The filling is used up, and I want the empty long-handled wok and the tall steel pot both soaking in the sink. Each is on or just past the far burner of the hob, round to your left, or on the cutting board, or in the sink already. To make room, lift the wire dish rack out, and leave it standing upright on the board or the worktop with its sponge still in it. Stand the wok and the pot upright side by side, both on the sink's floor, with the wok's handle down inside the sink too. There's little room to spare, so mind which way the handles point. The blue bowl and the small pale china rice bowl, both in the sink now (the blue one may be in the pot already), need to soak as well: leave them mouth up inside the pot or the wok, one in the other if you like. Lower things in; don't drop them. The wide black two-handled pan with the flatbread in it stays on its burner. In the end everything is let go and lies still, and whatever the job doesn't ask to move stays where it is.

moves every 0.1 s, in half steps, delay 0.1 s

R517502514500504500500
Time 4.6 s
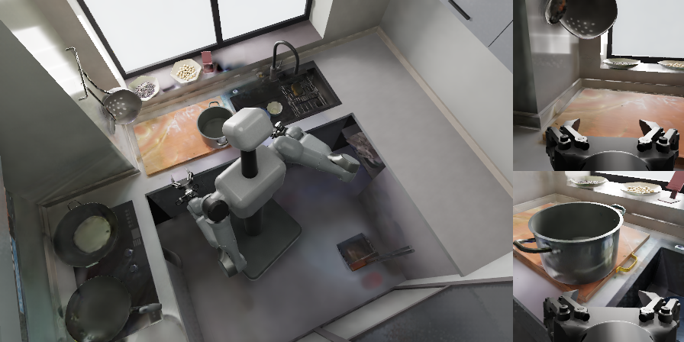C566 R496908499427556540547498588090e610839403 L381902426446523581583497556089e472884295

R533502532498508499500
R564504558498516499500
R582504576498520499500
R599512591498524496500
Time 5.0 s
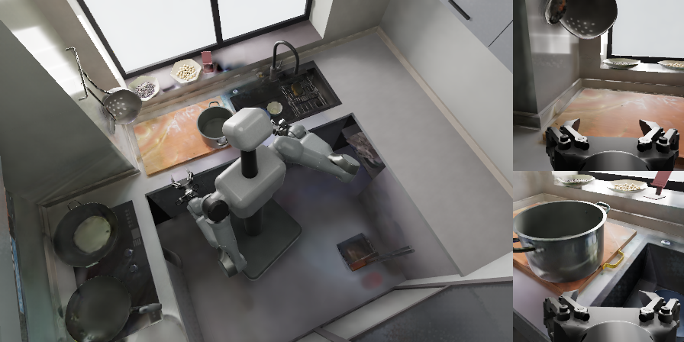C566 R504908507430557544553499585090e610839402 L381902426446523581583497556089e472884295

R605516596498524496500
R603524598500524497492
R603530598500524497492
R600538595497524497487e504512541
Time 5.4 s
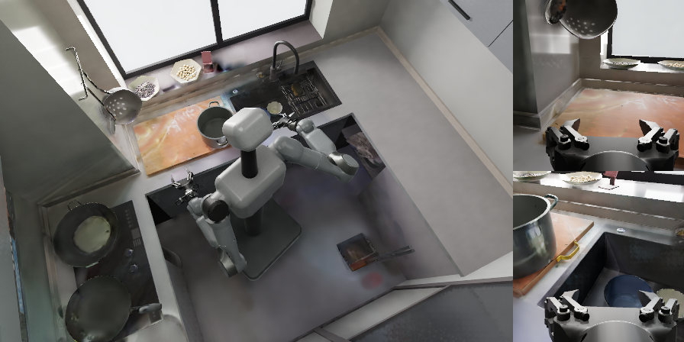C566 R527914527441559555568499573084e610843405 L381902426446523581583497556089e472884295

R599544594497524497491e503512548
R594550593498522496485
R593558588498522499489
R588562587498520499482
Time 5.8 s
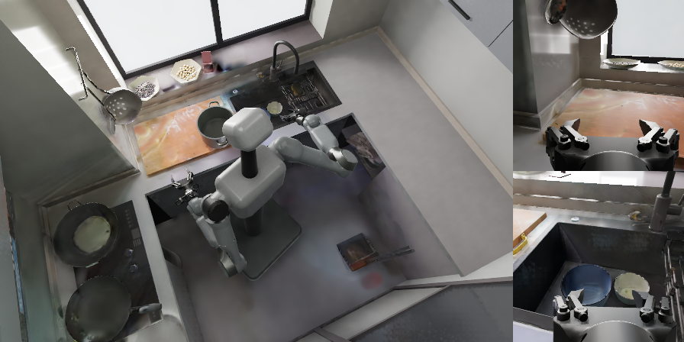C566 R548924545453561563580499560068e610847414 L381902426446523581583497556089e472884295

R588568585497520497487
R578566581498520499481
R572564576498518499487
R554550557498514499488
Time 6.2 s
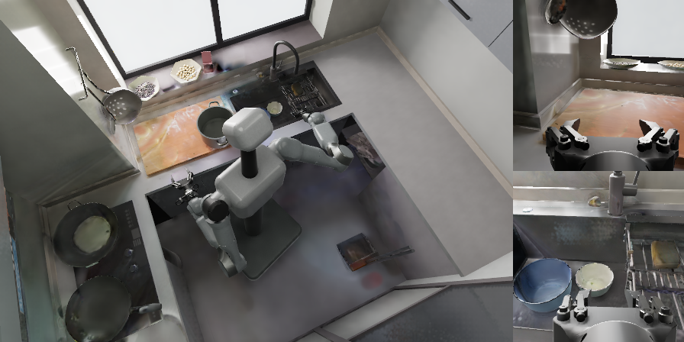C566 R563936559462563568587499550049e608853422 L381902426446523581583497556089e472884295

R537532543498510499493
R516514522
R505502510
hold
